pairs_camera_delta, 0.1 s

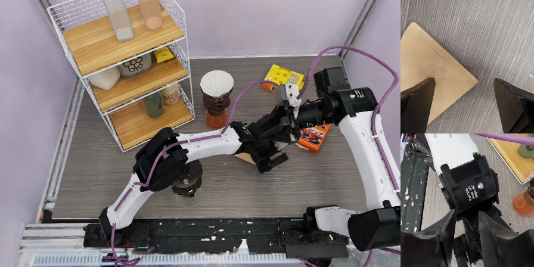R 163 -7 755, -92 17 34, 0 -89 46, 30. L 221 83 999, 58 24 78, 32 82 -49, 72. Camera 958, -4 -50 -87

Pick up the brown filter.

R: position x=+0 y=+0 z=+0 grip=+1 | L: position x=-17 y=-26 z=+13 rotation rx=-1.9 ry=-1.1 rz=+0.1
